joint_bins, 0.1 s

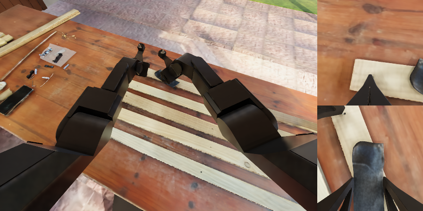R joints -41 -1 26 -43 -13 26 52, 696 -16 24, 35 35 -87, 70 -71 -1, 46. L joints 38 0 -16 43 9 -7 -40, 747 104 23, 61 -20 -77, -31 -95 0, 0. Torso joints 50. Base. Camera 220 24 562, 50 0 -87, 0 -100 0

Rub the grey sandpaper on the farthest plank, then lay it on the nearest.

132 132 127 120 125 130 132 102 128 128 128 128 128 128 128 0 128 128 128 128
